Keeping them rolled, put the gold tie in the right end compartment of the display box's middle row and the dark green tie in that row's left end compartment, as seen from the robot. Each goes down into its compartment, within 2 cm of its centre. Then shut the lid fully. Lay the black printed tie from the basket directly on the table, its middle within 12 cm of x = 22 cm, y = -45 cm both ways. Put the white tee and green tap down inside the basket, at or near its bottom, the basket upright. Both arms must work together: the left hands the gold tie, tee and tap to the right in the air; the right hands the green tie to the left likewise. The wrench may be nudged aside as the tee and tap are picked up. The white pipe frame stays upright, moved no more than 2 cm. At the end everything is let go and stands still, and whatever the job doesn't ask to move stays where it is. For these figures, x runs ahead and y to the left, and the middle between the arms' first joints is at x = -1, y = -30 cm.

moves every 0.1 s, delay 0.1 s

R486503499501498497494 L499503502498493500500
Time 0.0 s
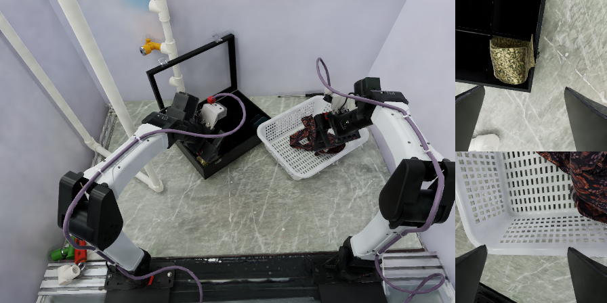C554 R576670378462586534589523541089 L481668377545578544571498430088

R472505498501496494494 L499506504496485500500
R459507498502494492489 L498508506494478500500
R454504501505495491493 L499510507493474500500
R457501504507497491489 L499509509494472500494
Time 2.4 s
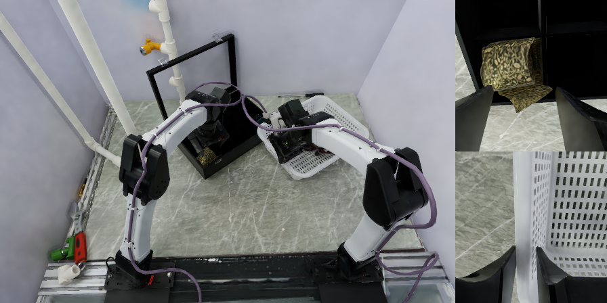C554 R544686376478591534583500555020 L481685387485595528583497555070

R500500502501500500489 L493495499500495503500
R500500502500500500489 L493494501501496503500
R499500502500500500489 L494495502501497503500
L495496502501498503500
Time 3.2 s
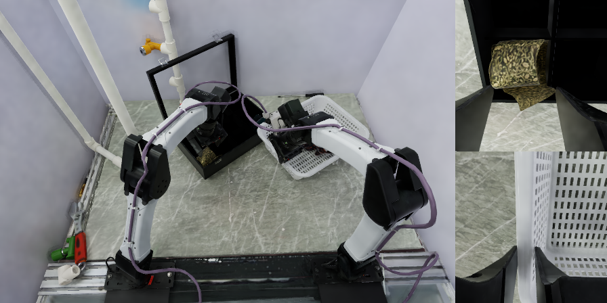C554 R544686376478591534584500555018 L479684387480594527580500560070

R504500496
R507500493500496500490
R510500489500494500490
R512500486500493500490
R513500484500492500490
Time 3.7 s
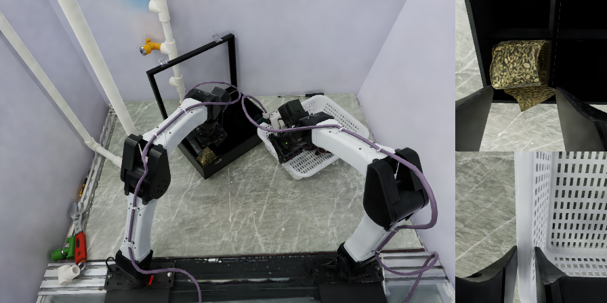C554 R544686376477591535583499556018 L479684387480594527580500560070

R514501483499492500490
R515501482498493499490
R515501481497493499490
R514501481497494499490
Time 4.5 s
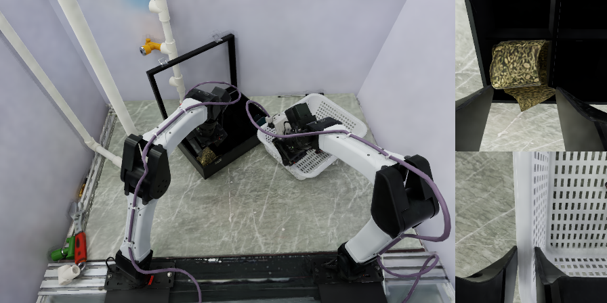C554 R547686374474590536578498562018 L479684387480594527580500560070

R510501484496497499490
R510501484496498499490
R510501483496498499490
R508501485496498499490
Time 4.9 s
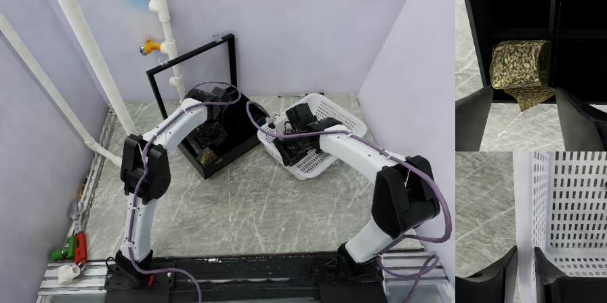C554 R547686373474590536577497564018 L479684387480594527580500560070

R506501487495499500490
R503501490496500500490
R501501492496501500490
R500501493497502501490
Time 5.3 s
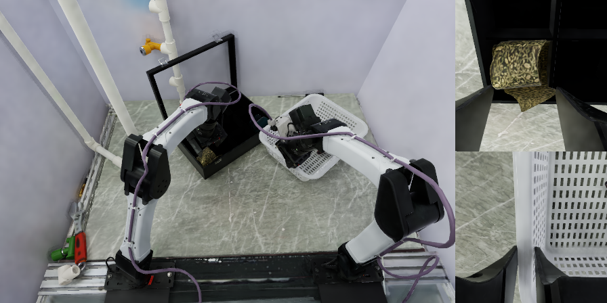C554 R549686371474590534575497566018 L479684387480594527580500560070

R499501495497502501490
R498500496498502501490
R498500497
R498500498
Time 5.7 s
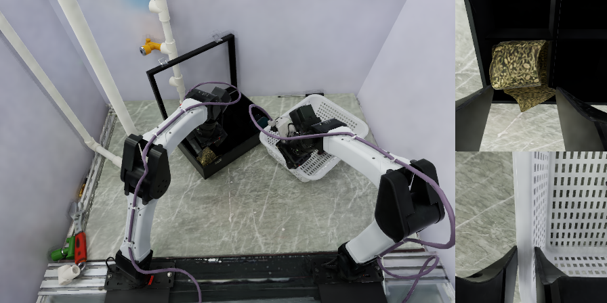C554 R550686370474591533575497566018 L479684387480594527580500560070

R498500499
R498500499
R498500499
R498500499
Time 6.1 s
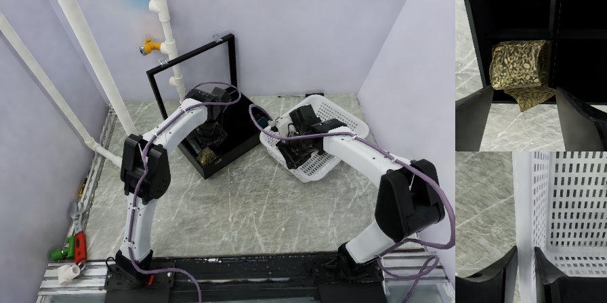C554 R550686370474591533576498565018 L479684387480594527580500560070

R498500500
hold
hold
hold
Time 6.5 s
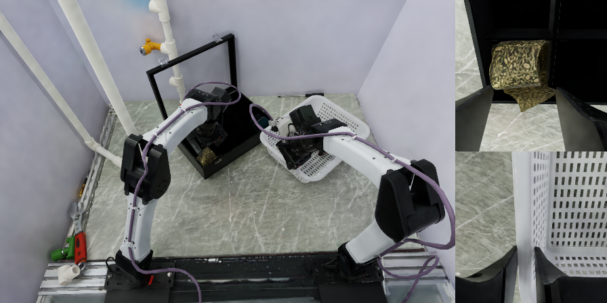C554 R550686370474591533577499564018 L479684387480594527580500560070

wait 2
R500500500
R502500499500498500490
R502500498
R502500498
R501500498
R501500498
R501500498500497500537
R501500498500497500537
R502500500501497500532
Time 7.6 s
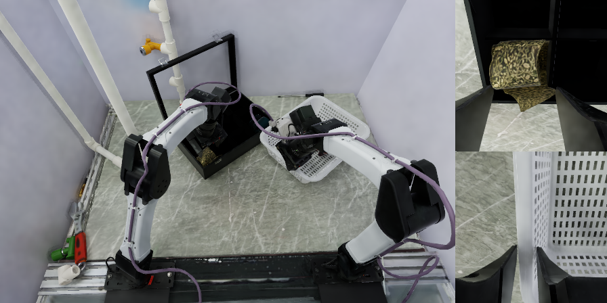C554 R550687368474592529577501564037 L479684387480594527580500560070

R502496510506497499500
R501494514508498499500
R501494514508498499500
R501495513507498499500
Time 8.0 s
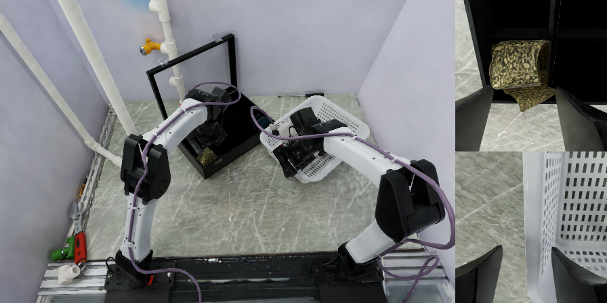C554 R550688366473593526576504564054 L479684387480594527580500560070

R501495511506499499500
R502497508504499499500
R501494505
R501490502
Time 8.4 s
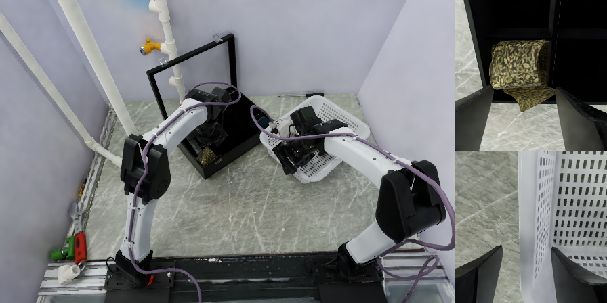C554 R550687368473591530575500566054 L479684387480594527580500560070

R500481501
R499471500
R494464500503501502500
R489462498505501504500
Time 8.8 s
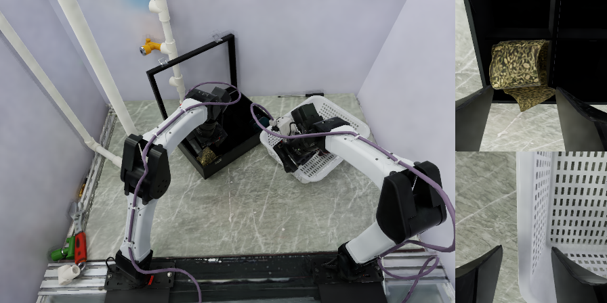C554 R550683369473591532575499566054 L479684387480594527580500560070

R480469494508501508506
R472476493510502511506
R461483494514502515509
R456492495516503517505
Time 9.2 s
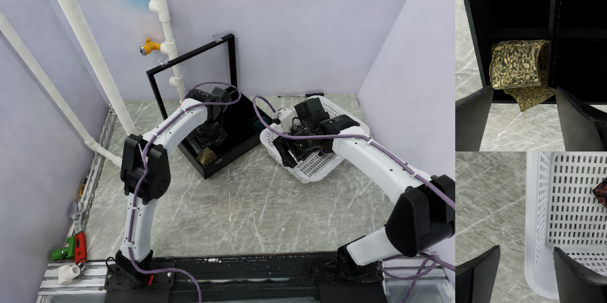C554 R546673369467585542575496566060 L479684387480594527580500560070

R454495498517504519508
R451493503519504520505
R451488507521505521508
R450485508523505522505
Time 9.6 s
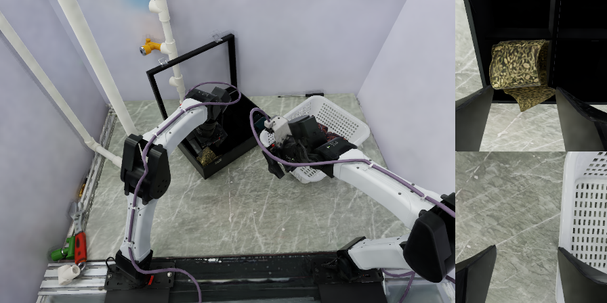C554 R534674365456572553574496567068 L479684387480594527580500560070

R450483509523506523508 L499501501
R451481509524506524505 L498502501
R451480510523506524508 L497505501
R451478511523506524505 L496506502
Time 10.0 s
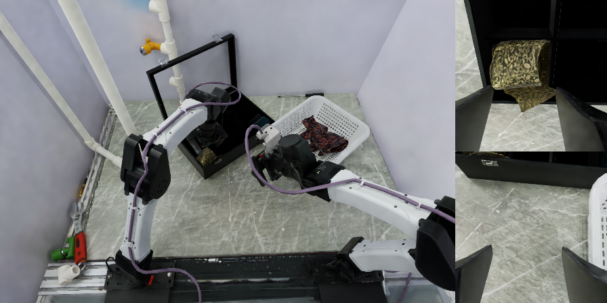C554 R522674363446553566575495566077 L479685386480594526580500560070

R450480514521505523500 L496505503
R449487515518505521500 L498502504
R453493515515505518500 L499499504
R458493513513505516500 L500497504
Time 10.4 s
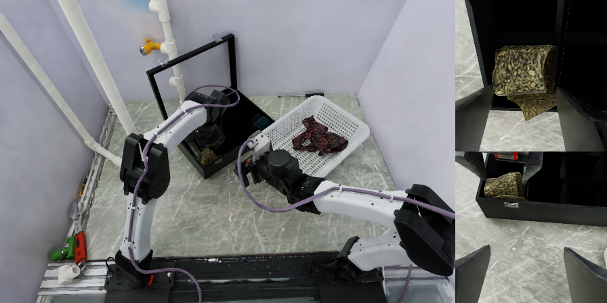C554 R508673365440531574577494564080 L477688386479594525580502560070

R464491511511504515500 L501497503
R475489508508503512500 L500496503
R478488507506502511500 L500496502
R479488506505502510500 L500496502
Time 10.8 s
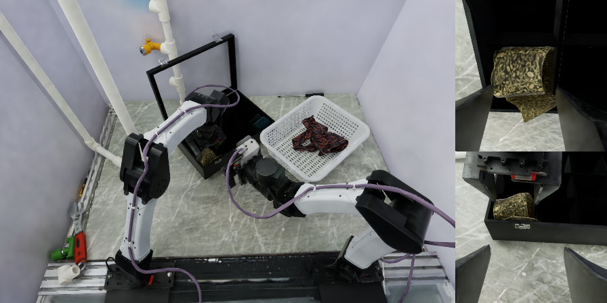C554 R500674368440519578579495562080 L477688387479594526580501560070

R477492505505501509500 L500497501
R477494504504501508500 L500497501
R478492504504500508500 L501497500
R479489504504500508500 L501497500
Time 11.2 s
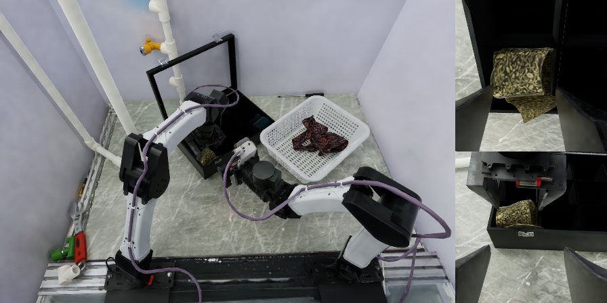C554 R497675369441515579579495561080 L477687387480594526580500560070

R478489504504500508500 L500498500
R478491504504500507500
R481493503503500506500
R485493502502500505500
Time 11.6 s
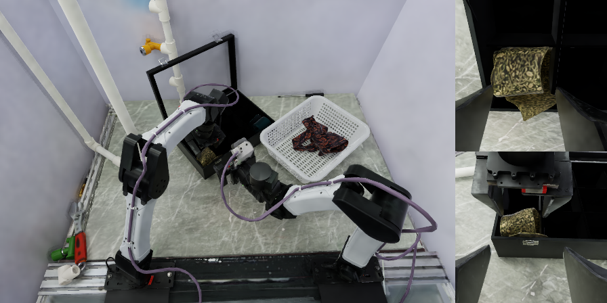C554 R494674369440510580580496560080 L477687387480594527580500560070

R488492502501500504500
R488492501501500504500
R488493501501499504500
R488494500501499504500
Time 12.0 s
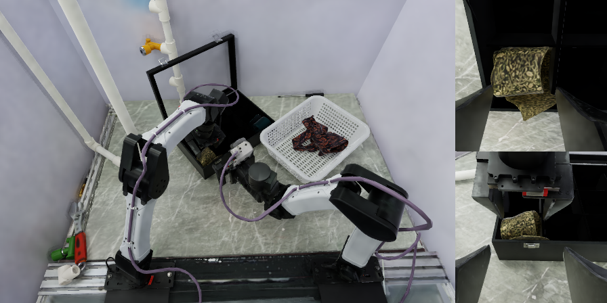C554 R493674370441509580580497560080 L477687387480594527580500560070

R490496500501499503500
R493499500
R497500500
hold
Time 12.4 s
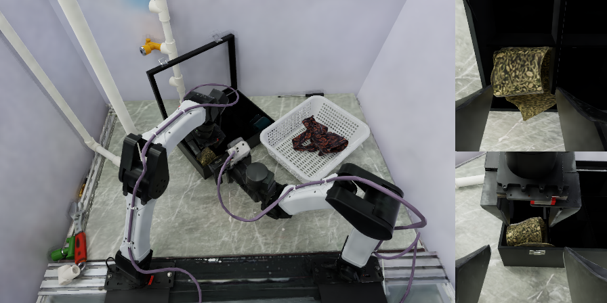C554 R490672370440507580580497561080 L477687387480594527580500560070

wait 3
L500506500
L500511500
L500511500
L501511500
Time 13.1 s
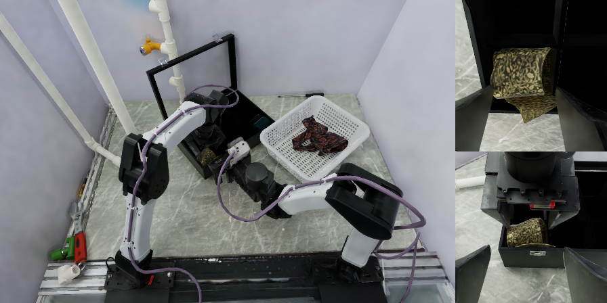C554 R490672370440506580580498560080 L477688387480594526580501560070

L501510502
L501511502
L501508502
L502506503
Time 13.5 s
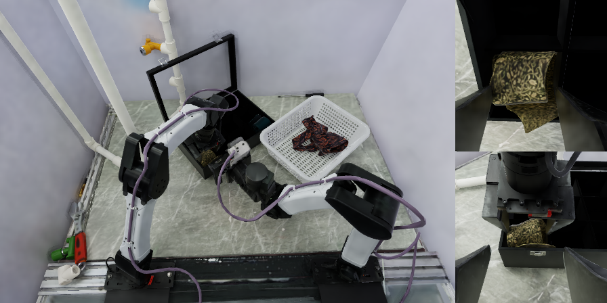C554 R490672370440506580580498560080 L477692386479594526580501560070

L501507503
L501510502
L500510501
L501507502
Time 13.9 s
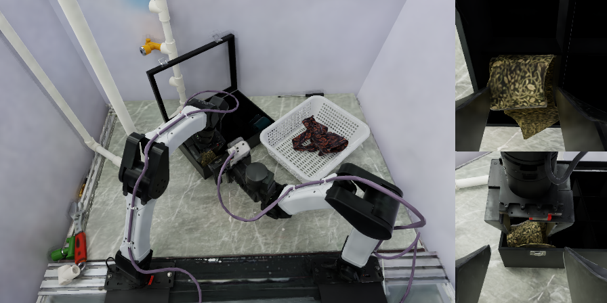C554 R490672370440506580580498560080 L477693387480594526580500560070

L501504502
L500502502
L500502501
L500502501
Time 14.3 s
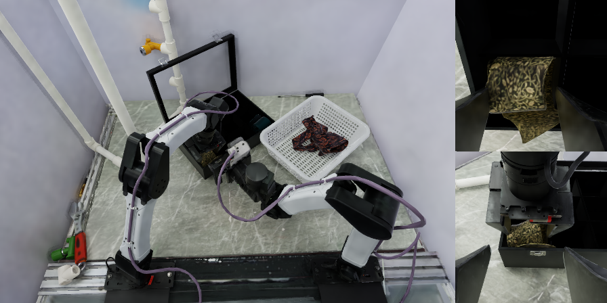C554 R490672370440506580580498560080 L477694387480594527580500560070

L500502500
L500502500
L500502500
L500502500
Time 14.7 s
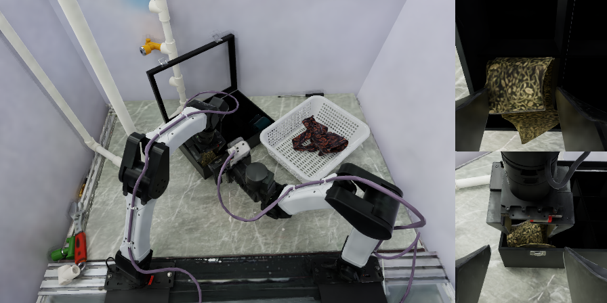C554 R490672370440506580580498560080 L477694387480594527580500560070

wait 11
L500501500500500500465
L499501500500500500465
L500501500500500500474
L500501500500500500482
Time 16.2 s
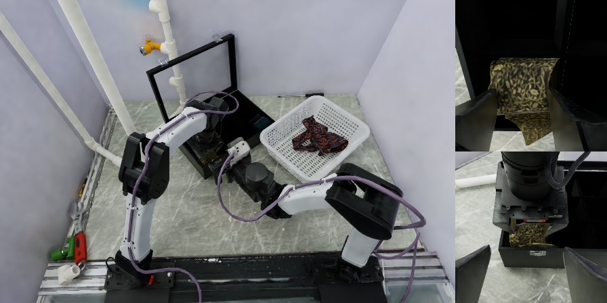C554 R490672370440506580580498560080 L477694387480594527580499560052

L499501499500500500483
L499501499500500500483
hold
L499498499
L499496499
